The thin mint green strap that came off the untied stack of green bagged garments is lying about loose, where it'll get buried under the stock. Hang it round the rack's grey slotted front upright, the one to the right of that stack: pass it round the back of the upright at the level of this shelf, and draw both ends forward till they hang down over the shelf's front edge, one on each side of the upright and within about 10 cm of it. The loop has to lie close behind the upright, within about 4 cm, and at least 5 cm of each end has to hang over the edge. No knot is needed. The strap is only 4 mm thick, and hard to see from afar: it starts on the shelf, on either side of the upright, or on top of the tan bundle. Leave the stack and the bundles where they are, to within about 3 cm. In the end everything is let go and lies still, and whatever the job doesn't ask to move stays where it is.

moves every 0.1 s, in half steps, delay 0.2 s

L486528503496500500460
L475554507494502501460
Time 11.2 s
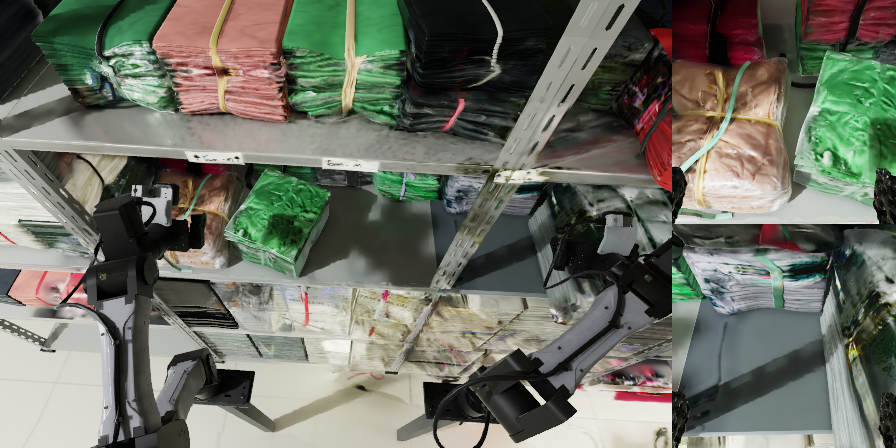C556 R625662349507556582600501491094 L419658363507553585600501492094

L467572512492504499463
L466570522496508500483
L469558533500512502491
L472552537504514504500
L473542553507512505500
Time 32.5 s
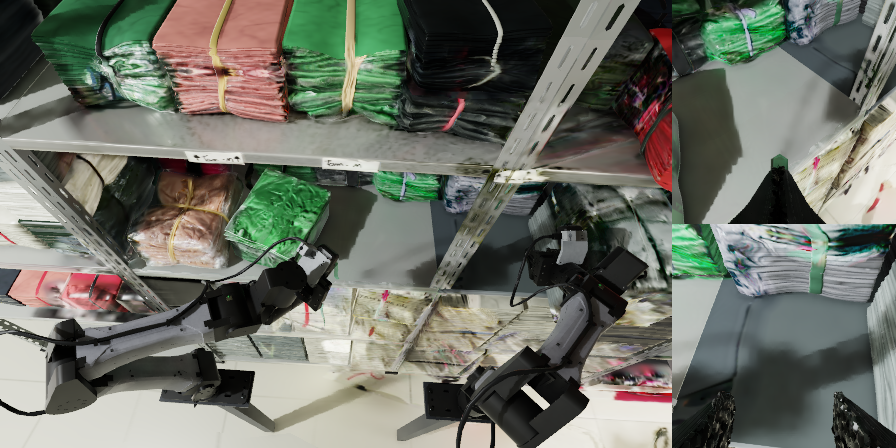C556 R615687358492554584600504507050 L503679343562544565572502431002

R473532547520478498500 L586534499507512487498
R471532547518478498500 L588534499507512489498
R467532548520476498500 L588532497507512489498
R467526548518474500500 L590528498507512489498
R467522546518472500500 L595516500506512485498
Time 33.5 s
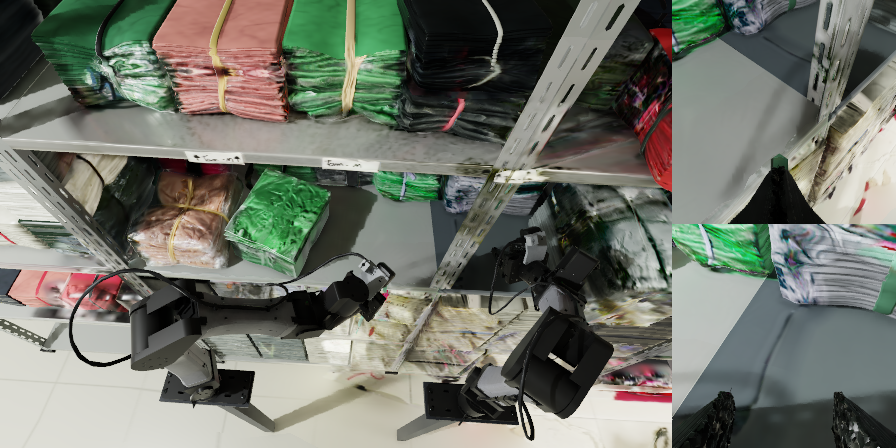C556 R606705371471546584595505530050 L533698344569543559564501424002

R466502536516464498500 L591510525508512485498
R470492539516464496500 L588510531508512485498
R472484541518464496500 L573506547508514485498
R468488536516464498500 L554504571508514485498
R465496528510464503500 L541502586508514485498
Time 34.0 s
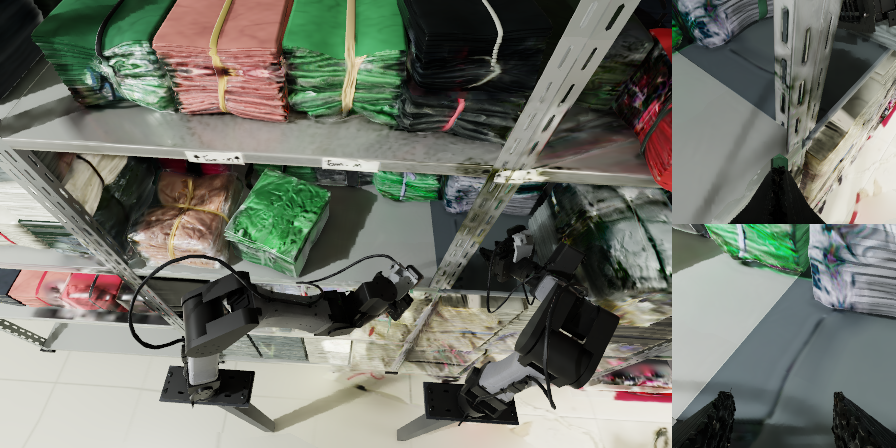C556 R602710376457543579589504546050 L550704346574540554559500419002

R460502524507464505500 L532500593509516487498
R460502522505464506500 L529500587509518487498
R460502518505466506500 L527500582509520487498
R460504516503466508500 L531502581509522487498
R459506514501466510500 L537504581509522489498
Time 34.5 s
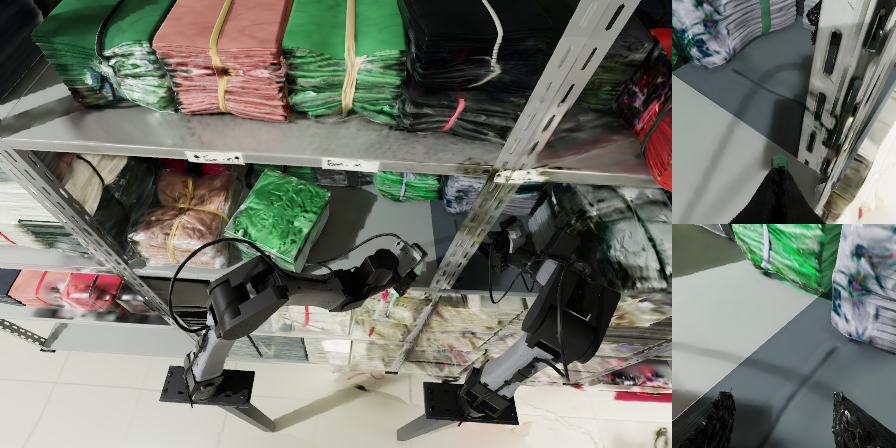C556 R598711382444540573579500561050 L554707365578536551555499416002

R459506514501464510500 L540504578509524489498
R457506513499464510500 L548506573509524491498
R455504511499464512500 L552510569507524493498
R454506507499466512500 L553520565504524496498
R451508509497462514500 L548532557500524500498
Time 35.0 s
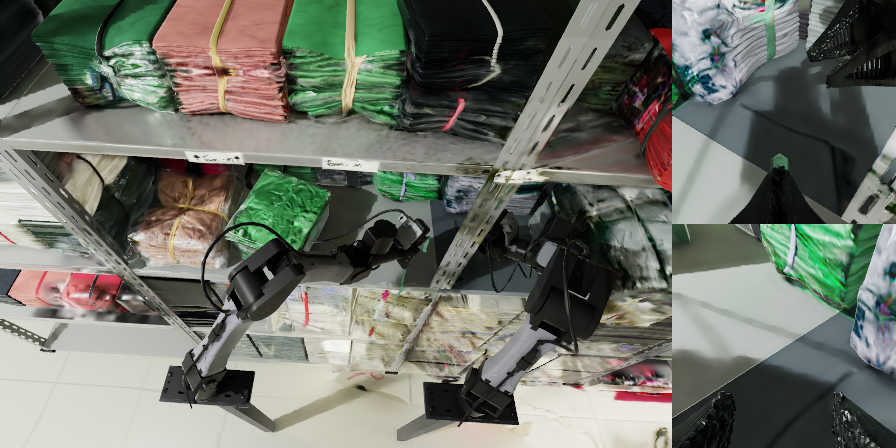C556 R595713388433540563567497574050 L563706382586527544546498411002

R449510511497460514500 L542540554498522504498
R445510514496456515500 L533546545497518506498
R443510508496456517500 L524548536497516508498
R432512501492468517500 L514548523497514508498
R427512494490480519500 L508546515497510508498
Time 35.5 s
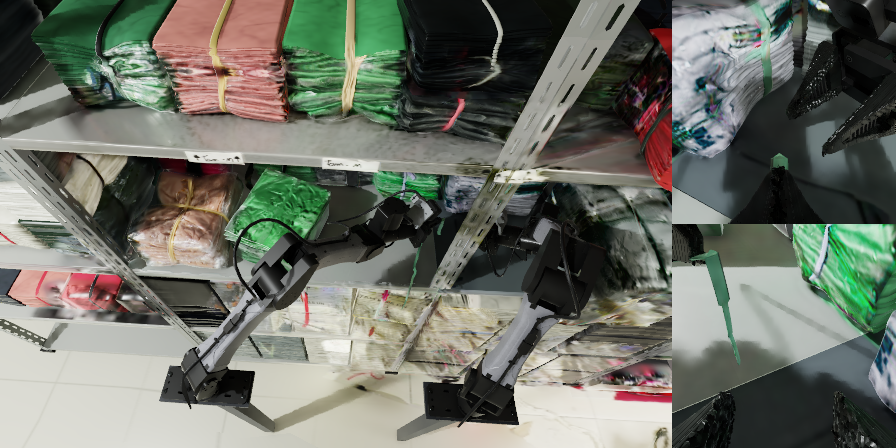C556 R590717396420539545547493588050 L573705394591523534535499406002

R428506489490490519500 L501544510497508508498
R439508496490494517500 L497540508497504506498
R454506503492498515500 L495538509497504506498
R463498510495500513500 L493536511496502504498
R466498506495500513500 L493536511
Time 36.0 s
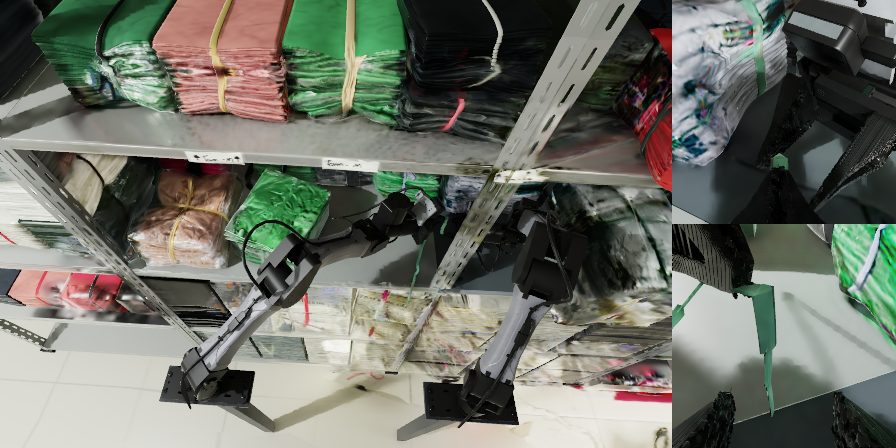C556 R581720396416539538540497591050 L575706394592524531532499405002

R466496504495500513500 L493536511
R468492503497500512500 L493534511
R468490503499500512500 L497520506
R468488505499498510500
R474482505499498510500 L502492498
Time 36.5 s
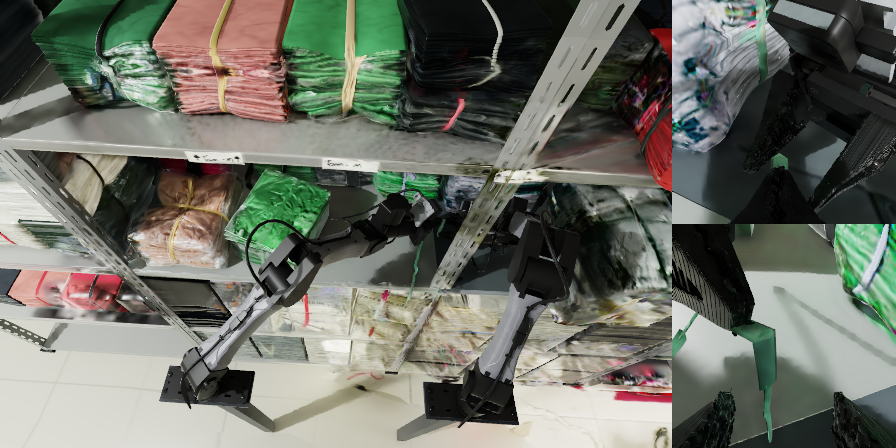C556 R577723397416538539541499591050 L574712396591527530532497405002

R480478502501498510500 L504490498
R484478498499498510500 L502492498
R485478496499498510500 L502492498
R483478494499498510500 L502494498
R483478494499498510500 L502494498
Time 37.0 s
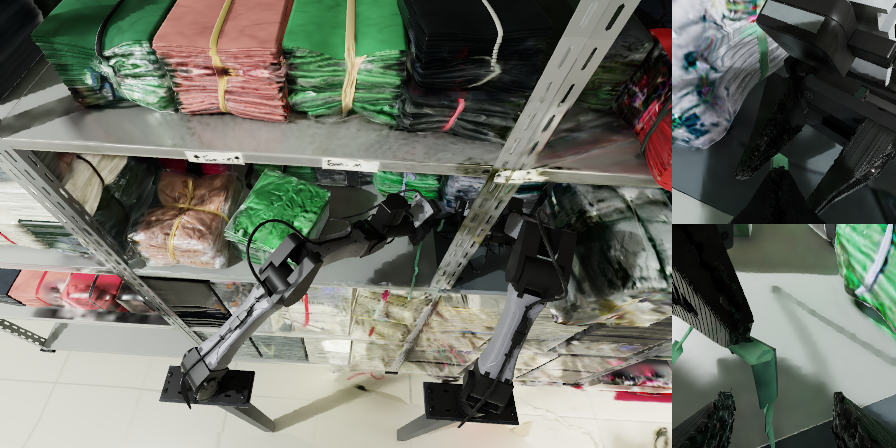C556 R575723398416538539542500591050 L574712396592527530532498405002

R485480496499498508500 L502494498
R490480497501498506500 L502494498
R494482499 L502494498
R498486500 L502494498
R500492500 L502494498
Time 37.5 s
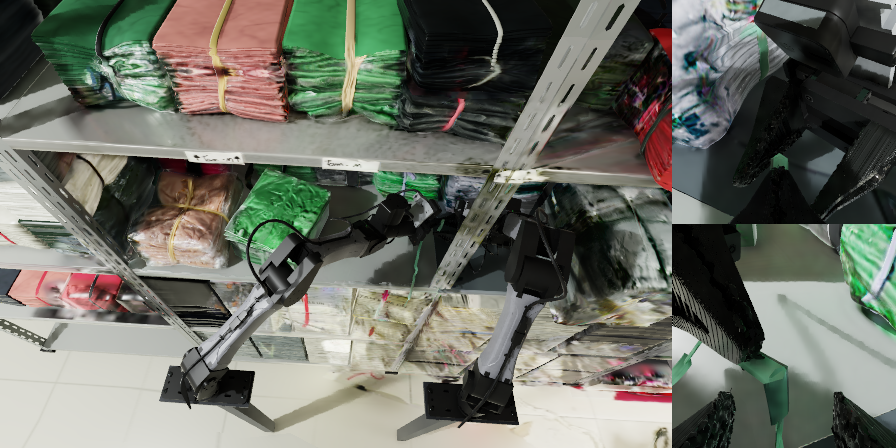C556 R574721398414535538541502591050 L574712396592527530532498405002

L502494498
R500504500 L502494498
R500504500 L500496498
R500504500 L500494500
R500504500 L500494500
R500504500 L500494500
R500504500 L500496500
R500504500 L500496500
R500504500 L500496500
R502504500 L500496500
R502504500 L500496500
R502504500 L500496500
L500496500
hold
L500496500
R500504500500500500460
R502504500500500500460 L498496500
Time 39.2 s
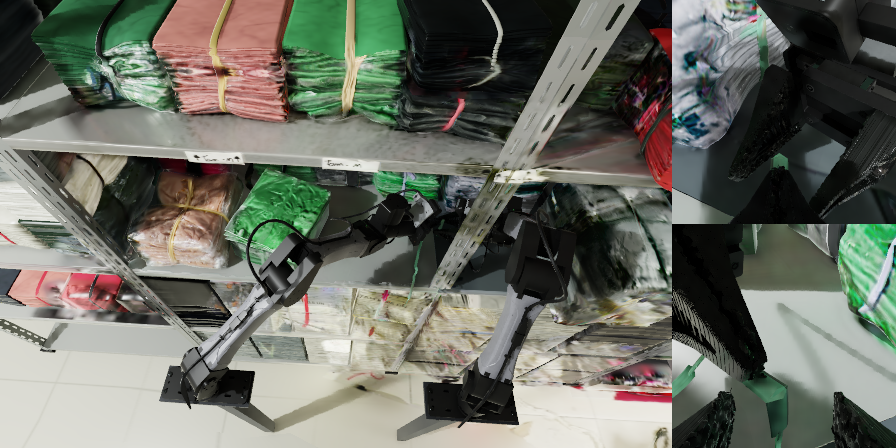C556 R574720398414534538541501591050 L574712396592527530532498405002

R502504500500500500469 L498496500
R500504500500500500489
hold
R502504500
R502504500
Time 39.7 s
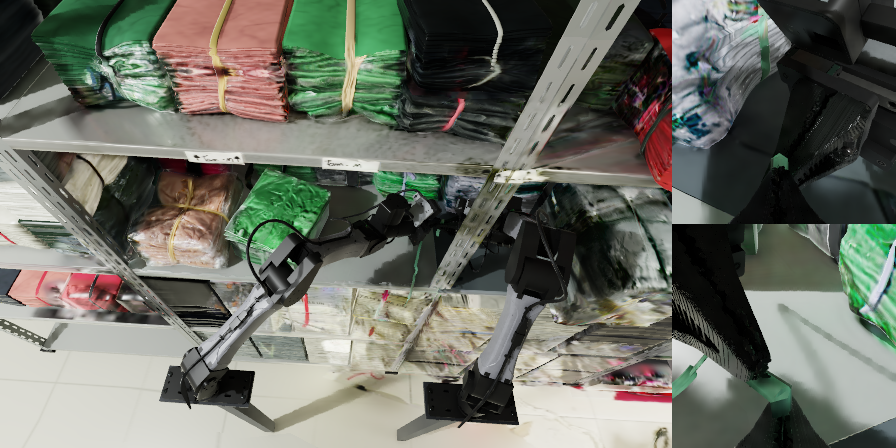C556 R573720398414534538541501591002 L574712396591526531532498405002

R502504500
hold
hold
hold
hold
hold
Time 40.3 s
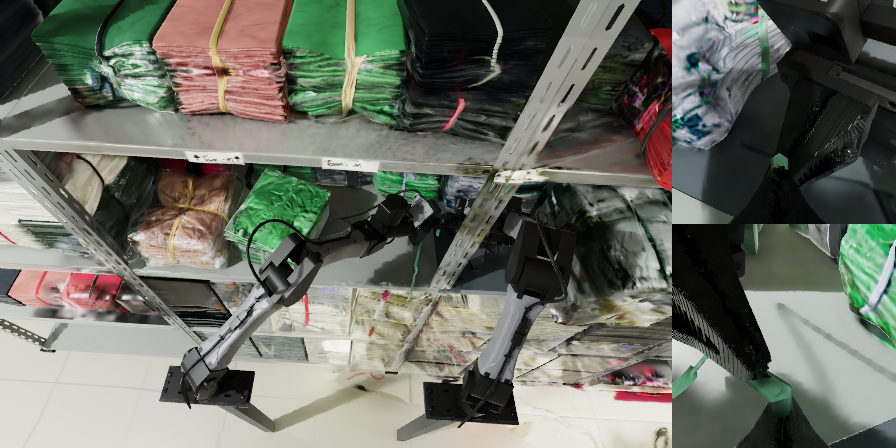C556 R573720398414534538541501591002 L574712396591526531532498405002

hold
R508502497498502498498 L498496496500500502531
R512504495498504498498 L493494495500500502531
R534504482495512494498 L470488481500496502520
R557506472493522489498 L446486469500492502500
R571498470495526487498 L440480468502490502500
R579484471498530480498 L439462476506486497500
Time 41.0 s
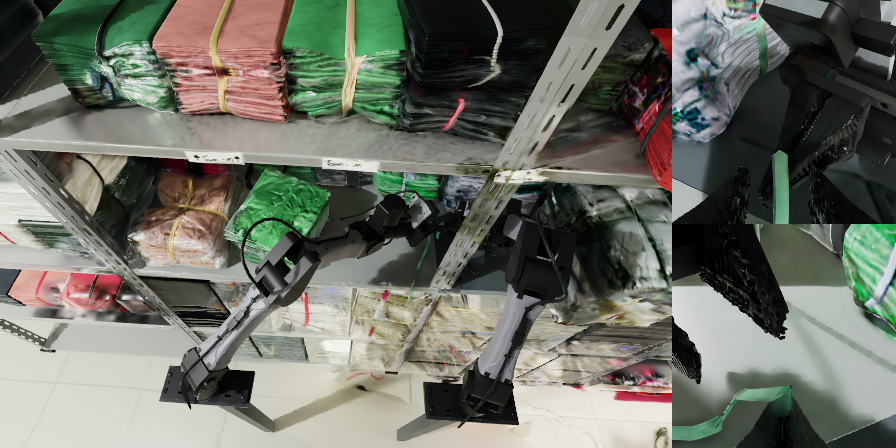C556 R575724395415535539543506590002 L569712392590531530532496405032

R579484471498530478498 L438456480508482495500
R579486465496530478498 L431462477508480495500
R558484482500522482498 L455474493508484495500
R549488469498522482498 L457476494506482495500
R541492451498522482498 L451478489504482498500
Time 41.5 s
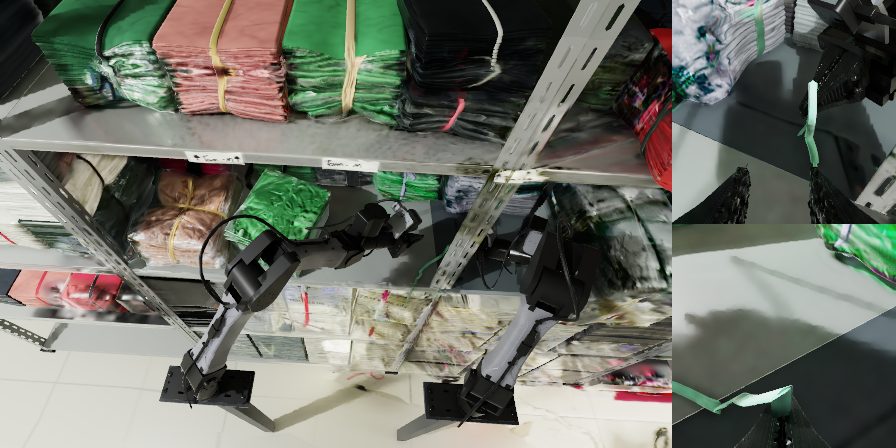C556 R590724386427545552561506579002 L554705383589531535537498407032

R545492431494526481498 L433482475500480500500
R541488453498522484498 L454476487502484498500
R533488454500518484498 L459468488504484496500
R518494444500516484498 L454474485504484496500
R512498424496518484498 L439484472500482500500
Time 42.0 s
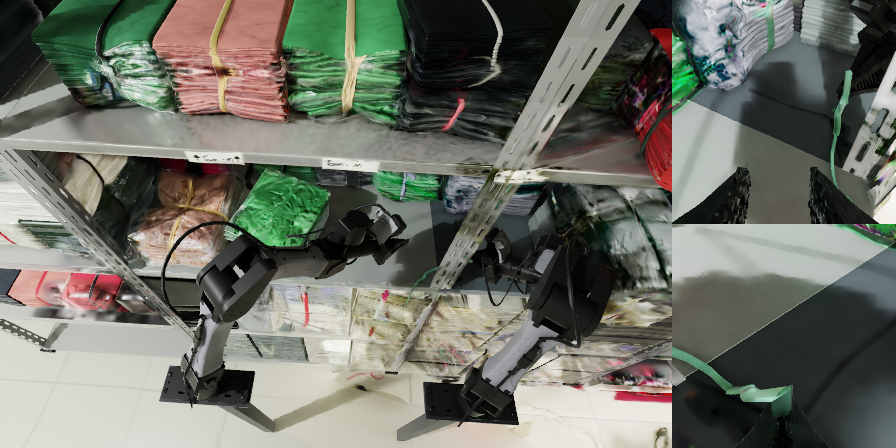C556 R595725375436550558570505572002 L545700378587531540542499409032

R514492444499516486498 L456484483500484498500
R515492448501514486498 L460476484502484498500
R512498440501512486498 L454480479500484500500
R506504421499514486498 L441486470498482502500
R508500441501510486498 L456488481496484502500
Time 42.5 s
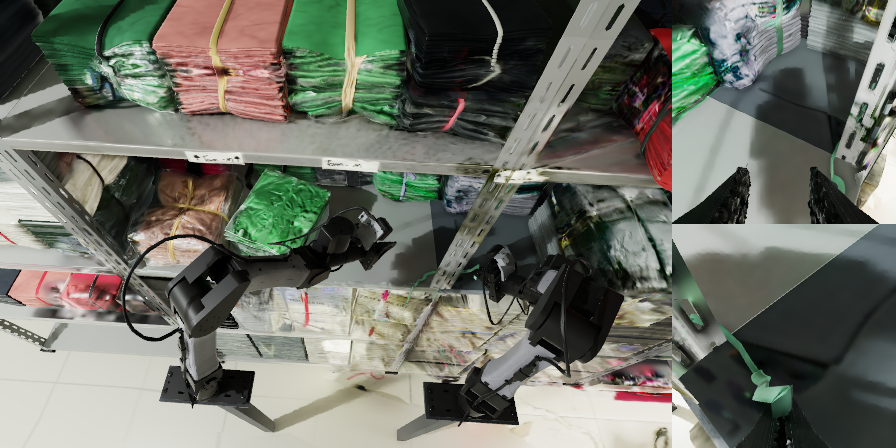C556 R594726359444555562577506563002 L532694370584530545547500412032

R502508443501508486498 L454492481496484502500
R499520438499506488498 L447504477493484507500
R494530422497508490498 L432514467489482511500
R498522442499504488498 L452512479491484509500
R493536456501498490498 L473520493491488509500
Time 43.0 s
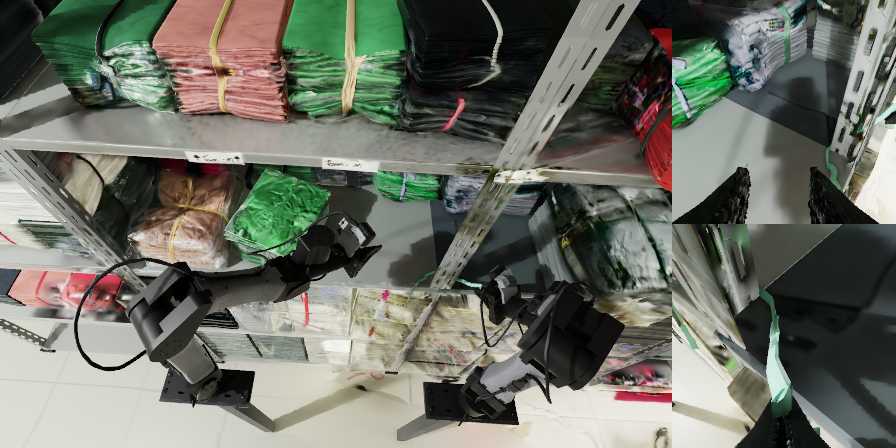C556 R594729347451557565582505558002 L522687363582528550552500414032

R490552465503494492498 L490538505489490511500
R488572461504494496498 L495550509489490513500
R491558473504494496498 L497546508489492511500
R495556488509492493498 L497542508491492509500
R496562498513490491498 L499540508491492509500
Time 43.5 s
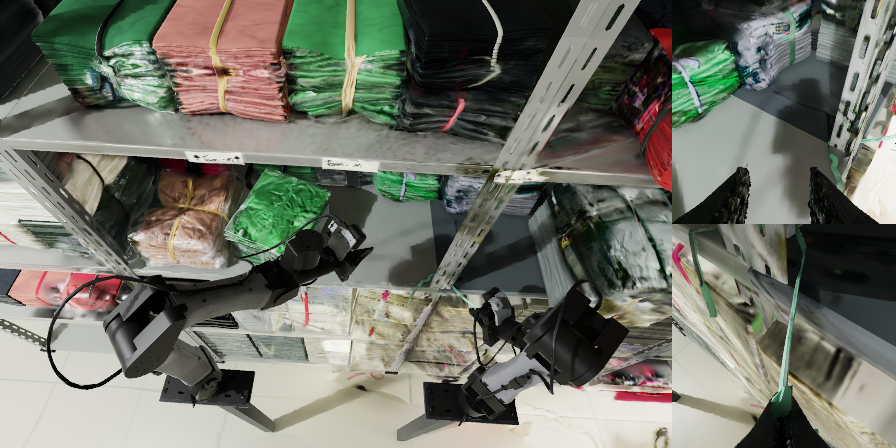C556 R590740338450558564581507558002 L519684361581527552553500416032

R488574497514490497498 L499538506491494509500
R490556501514492497498 L501534506493496507500
R497542510517492492498 L500524504495498507500
R502532516517492492498 L502510502
R495534513514494497498
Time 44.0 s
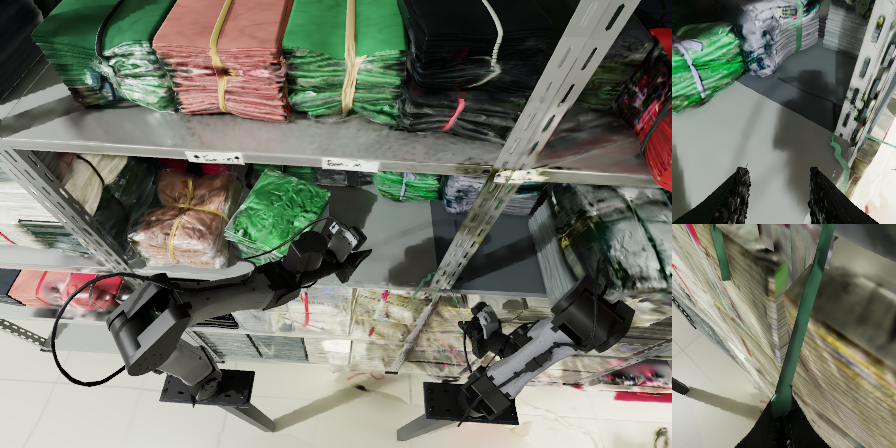C556 R588753336447557562579506562002 L519689362578533553556499417032

R495532509512494497498 L502494502
R497524512512494497498 L502494502
R497516514512494497498 L502494502
R499512514512494499498 L502494502
R497512514510494499498 L502494502
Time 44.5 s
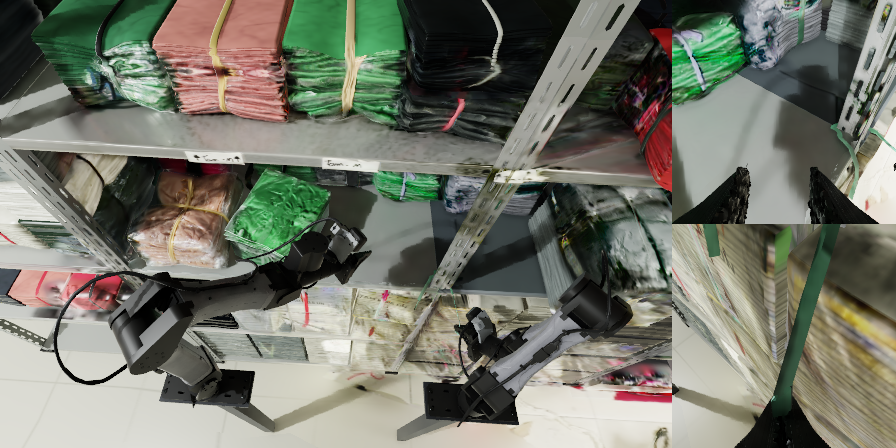C556 R586761336446556563578503563002 L519690362578534553556499417032

R495512513508494501498 L502494502
R493512511508494501498 L502492502
R495506509508494501498 L502492502
R495500509508496501498 L502492502
R497496508508496501498 L502492502
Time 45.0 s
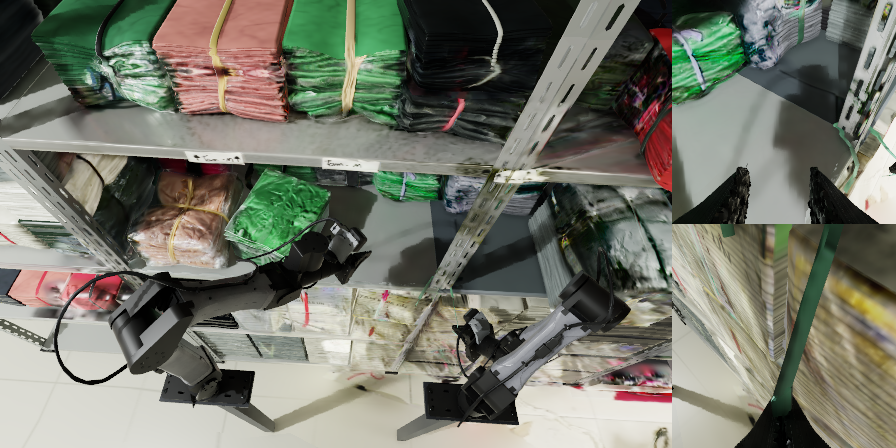C556 R586764337446556563577502564002 L519690362578534553556499417032

R495496507506496503498 L502494502
R492496505504496504498 L502494502
R492496505504496504498 L502494502
R492496503 L500496502
R494496501
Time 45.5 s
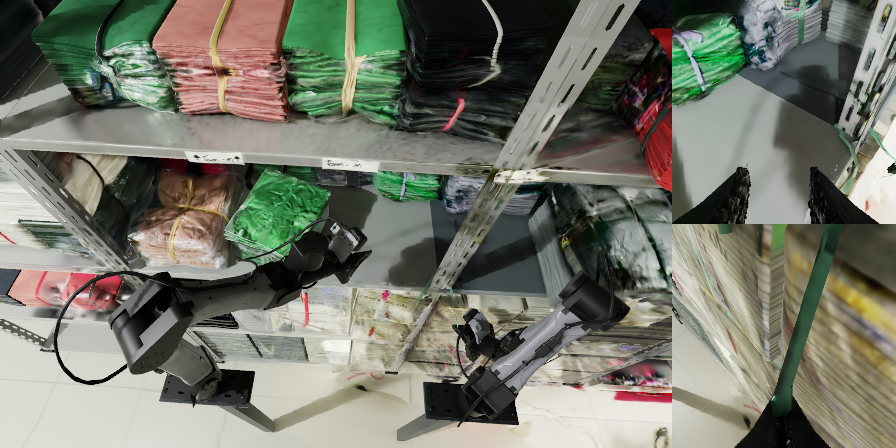C556 R586764338445554564576500565002 L519690362578533553556499417032

R496498500
R496498498
R496500498
R496500496
R498500496
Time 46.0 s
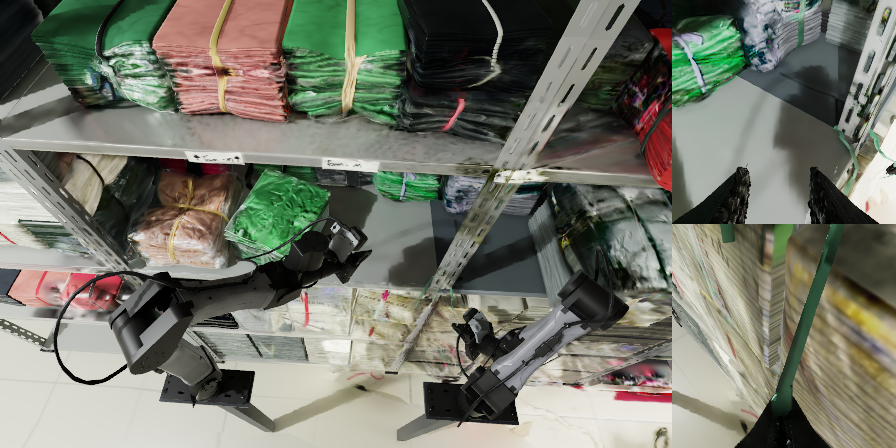C556 R586763338444553564575499566002 L519690362578533553556499417032

R498500496
hold
hold
hold
hold
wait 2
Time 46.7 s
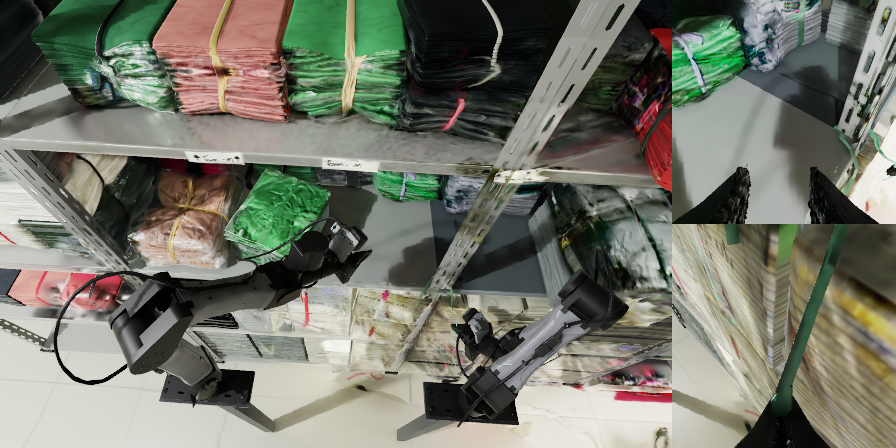C556 R586763338444553564575500566002 L519690362578533553556499417032

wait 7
R502500500500502500522
R502500500500502500522
R508484499500500500515
R514468501
R520452500
R528444503
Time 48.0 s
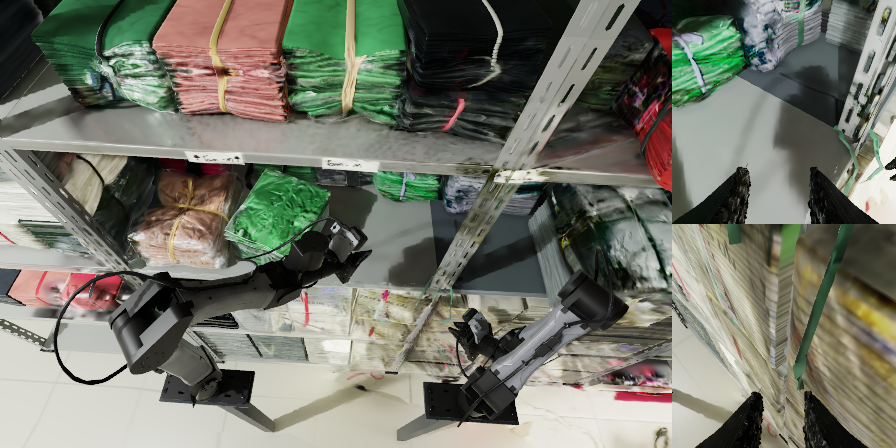C556 R585762337443553563575502566023 L519690362578533553556499417032

R524444499
R517446494
R515446492
R517446490
R511460491
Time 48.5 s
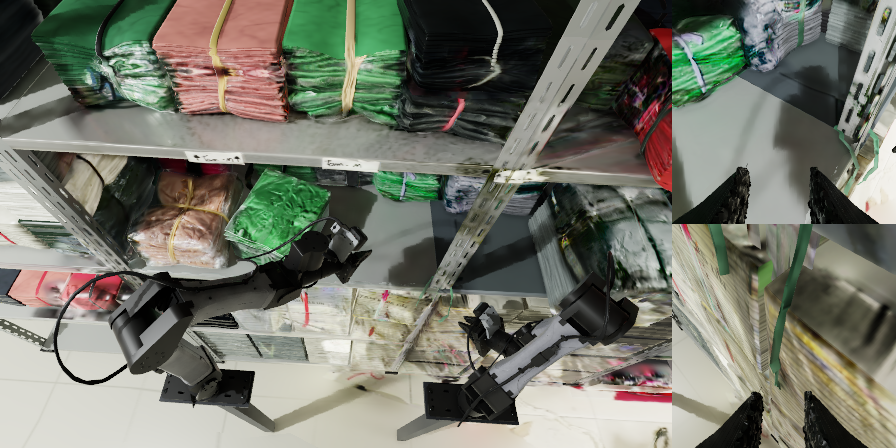C556 R591751338444552565575499566023 L519690362578533553556499417032

R503478492
R497490492
R501494494
R504496498
R506496499
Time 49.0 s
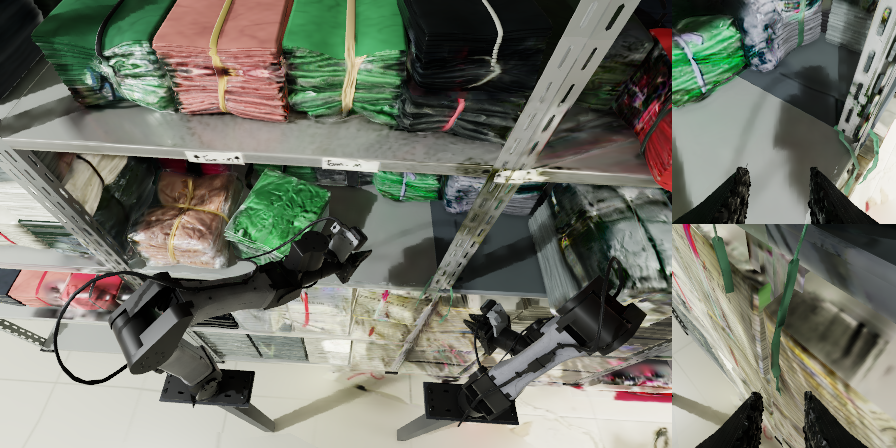C556 R591747338443551564575502566023 L519690362578533553556499417032

R508498499
R508498499
R506502499
hold
hold
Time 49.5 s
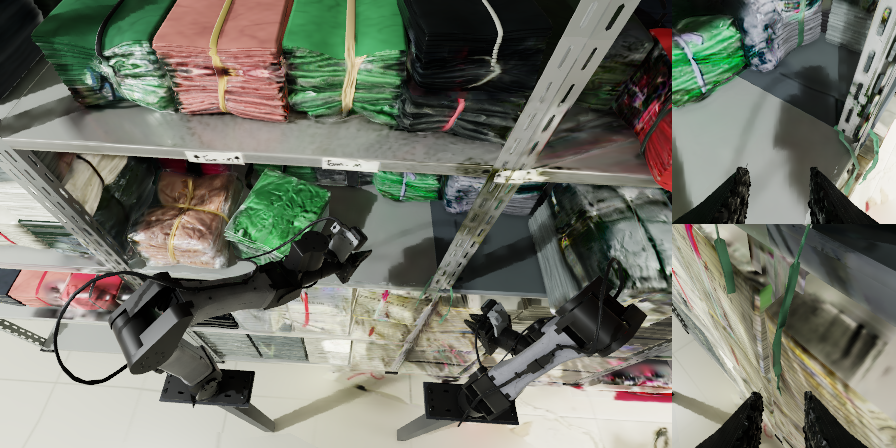C556 R592747337443552563575501566023 L519690362578533553556499417032

hold
hold
hold
hold
hold
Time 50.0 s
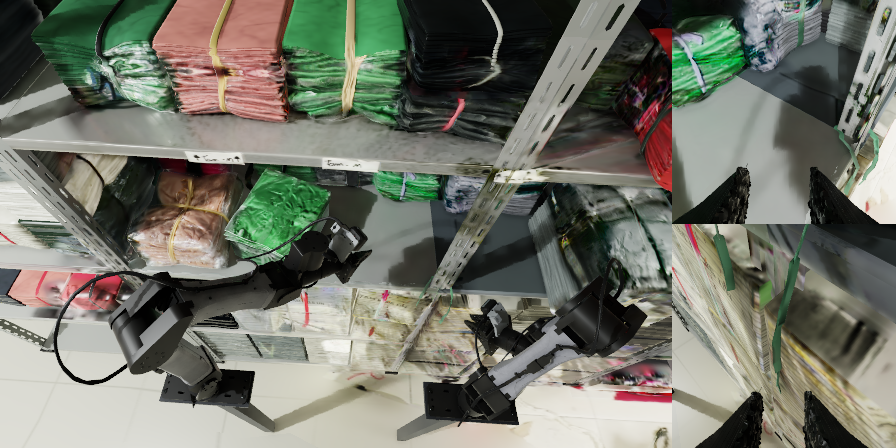C556 R592747337443553563575501566023 L519690362578533553556499417032

hold
hold
hold
hold
hold
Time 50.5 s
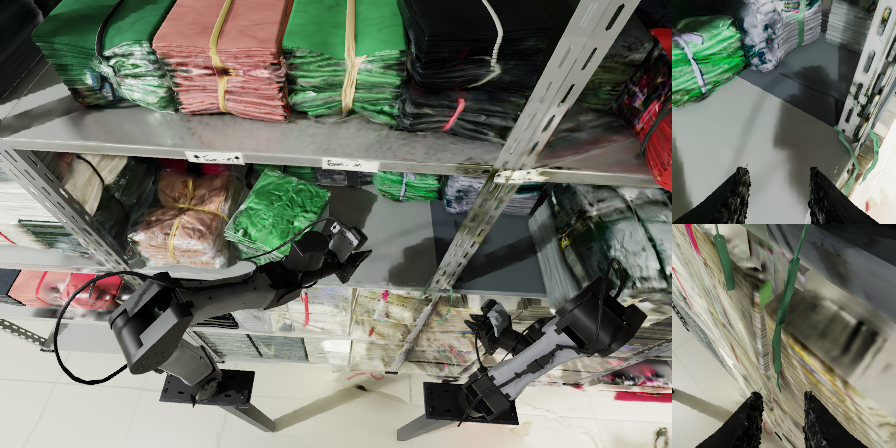C556 R592747337443553563575501566023 L519690362578533553556499417032

hold
hold
hold
hold
hold
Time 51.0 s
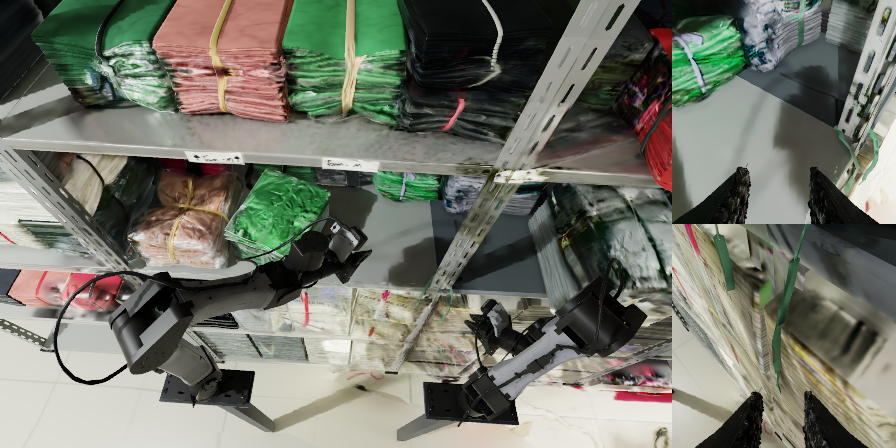C556 R592747337443553563575501566023 L519690362578533553556499417032

done
